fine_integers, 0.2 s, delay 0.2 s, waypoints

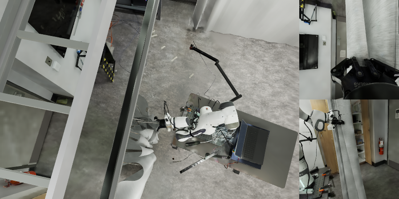R 477 248 492, 85 38 -36, -41 91 1, 21. Camera 394 425 2316, 8 -21 -97, -93 -37 0
47747,24807,49228,-4020,19124,2854,2142

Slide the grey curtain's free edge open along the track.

47347,22878,48896,-4055,19230,2759,6216
